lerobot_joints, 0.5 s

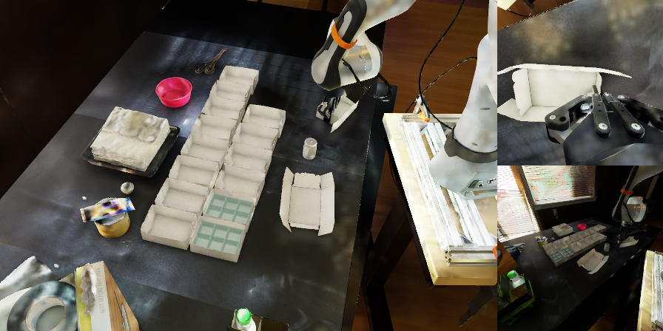R joints -6 21 -25 -151 40 166 -32, 314 -251 16, -1 2 -100, 59 81 1, 2. Camera 580 717 916, -1 -65 -76, -100 1 0
{"j1.pos": -6.4, "j2.pos": 21.2, "j3.pos": -24.5, "j4.pos": -150.5, "j5.pos": 40.2, "j6.pos": 166.1, "j7.pos": -32.3, "grip.pos": 2}

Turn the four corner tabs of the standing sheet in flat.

{"j1.pos": -0.9, "j2.pos": 15.0, "j3.pos": -32.0, "j4.pos": -154.4, "j5.pos": 30.9, "j6.pos": 165.9, "j7.pos": -27.6, "grip.pos": 41}
